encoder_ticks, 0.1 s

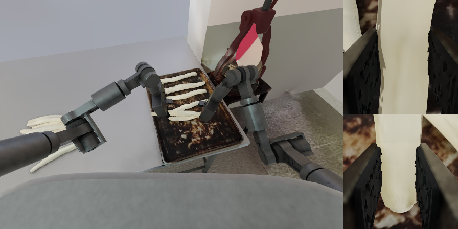R joints 144 -91 -108 -71 25 111 -38, 539 -152 147, 15 19 -97, 88 -47 4, 18. L joints -134 -100 147 -70 -37 88 25, 563 39 143, 6 -26 -96, -99 -10 -3, 25. Torso joints 428. Base. Camera 63 -2 808, 59 2 -81, 2 -100 -1
3690,1018,819,1235,2331,3309,1613,18,521,908,3718,1250,1631,3048,2334,25,428,0,0,2048

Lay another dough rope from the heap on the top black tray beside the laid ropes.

3688,1023,820,1232,2337,3311,1603,16,523,904,3721,1253,1636,3047,2331,22,428,0,0,2048
